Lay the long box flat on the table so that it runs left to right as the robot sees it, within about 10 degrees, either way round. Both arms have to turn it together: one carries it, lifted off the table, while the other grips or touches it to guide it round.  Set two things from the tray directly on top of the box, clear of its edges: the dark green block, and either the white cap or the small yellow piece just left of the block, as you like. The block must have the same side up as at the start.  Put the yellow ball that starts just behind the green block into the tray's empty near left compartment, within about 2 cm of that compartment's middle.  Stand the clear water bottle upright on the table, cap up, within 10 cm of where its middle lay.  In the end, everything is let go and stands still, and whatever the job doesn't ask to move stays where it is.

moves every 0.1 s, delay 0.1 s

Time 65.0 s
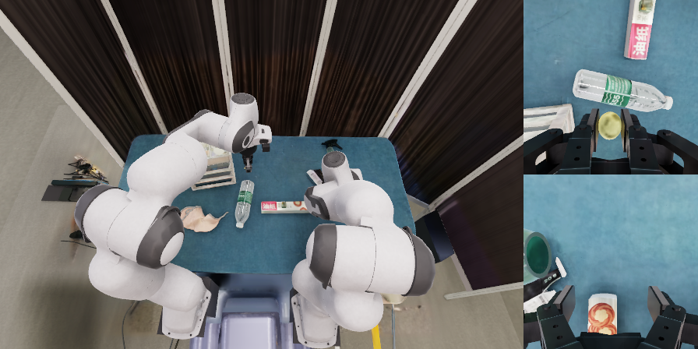C560 R581764371529596501503500400064e549629282 L489736389501599489510489401019e436631297

L546562457507504500490
L543566463507504501490
L533565474506504501490
L525563482506504502490
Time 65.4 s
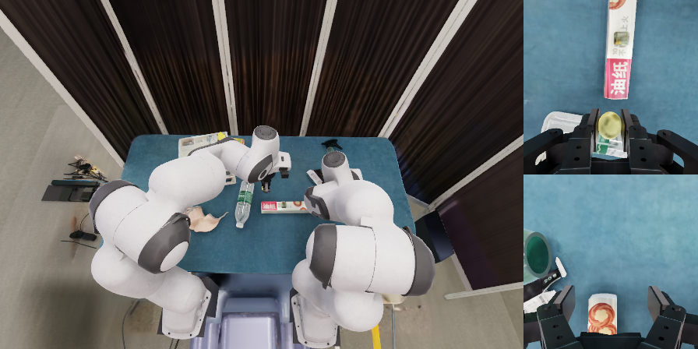C560 R581764371529596501503500400064e549629282 L505754376501600495506494400019e441632299

L514550491505504501490
L506538496504503501490
L500522499504502501490
L497510501503501501490
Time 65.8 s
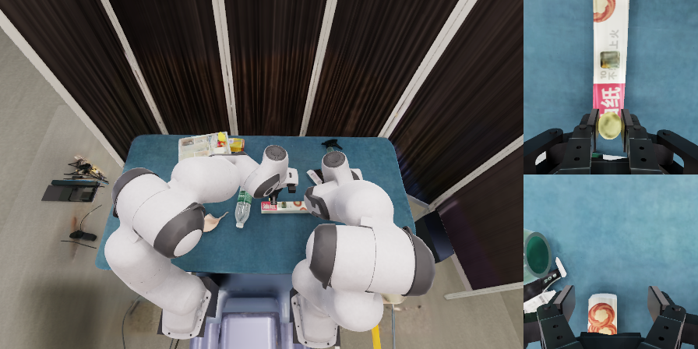C560 R581764371529596501503500400064e549629282 L511769373500600497503497400019e446635306

L496503500503501500490
L496499500503501500490
L496499500503501500490
L496499500503501501490
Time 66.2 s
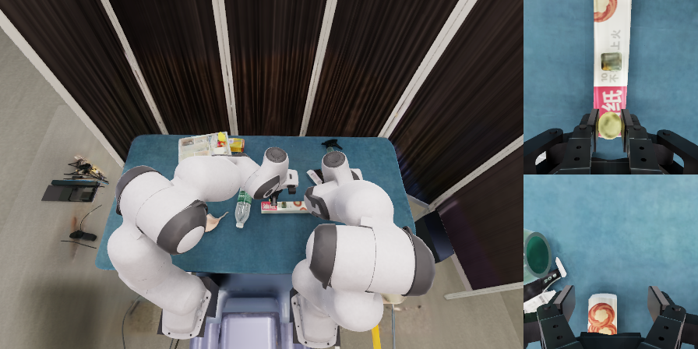C560 R581764371529596501503500400064e549629282 L512770373500600497503497400019e447635308

L495500499
L495500498
L496499497
L497498498
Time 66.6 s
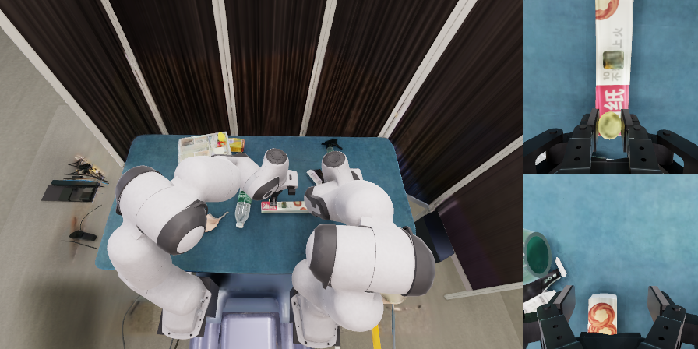C560 R581764371529596501503500400064e549629282 L511771373500600499502499400019e447635308

L498497499
L499497500
hold
hold
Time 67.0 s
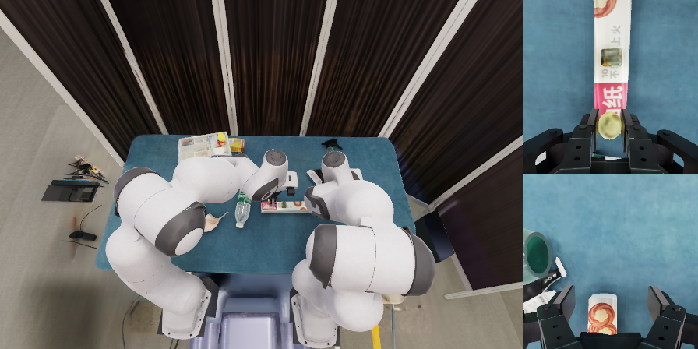C560 R581764371529596501503500400064e549629282 L510770373500600500502500400019e446635307

hold
hold
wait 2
L503514500
L505526499499501500490
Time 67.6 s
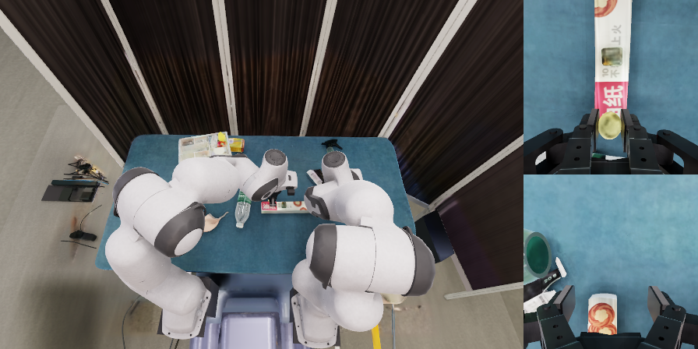C560 R581764371529596501503500400064e549629282 L510770373500600500502500400019e446635307

L505534499
L506539500
L506535501
L505529503
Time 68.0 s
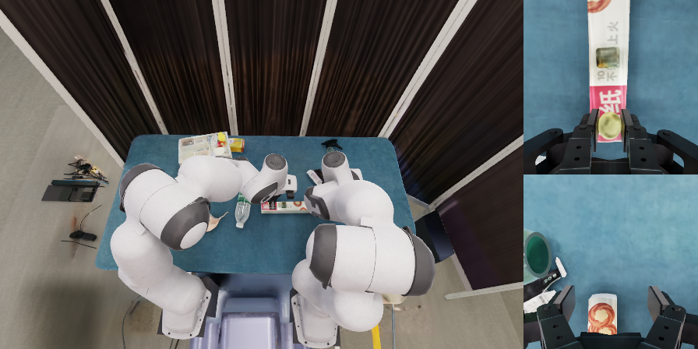C560 R581764371529596501503500400064e549629282 L510776372499600500501500400019e448636310

L504519504
L504511506
L504506506
L505504506
